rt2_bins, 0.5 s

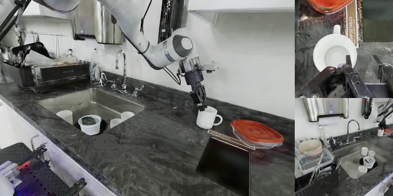R 655 -364 108, -2 -49 -87, -100 2 1, 36. Camera 16 -456 360, 80 48 -37, 54 -84 8

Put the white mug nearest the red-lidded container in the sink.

0 128 121 116 128 128 128 149
